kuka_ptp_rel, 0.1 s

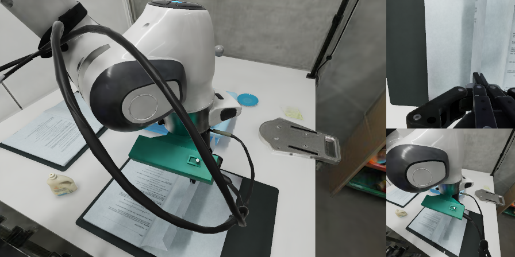R joints -14 24 -15 -131 4 155 -30, 461 -269 162, -1 -6 -100, 0 100 -6, 1. Camera 223 -369 559, 67 29 -69, 39 -92 0

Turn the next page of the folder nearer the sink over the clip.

PTP_REL {A1 -0.23, A2 -0.14, A3 0.14, A4 -0.04, A5 0.22, A6 -0.06, A7 -0.25}
GRIP(11.6)
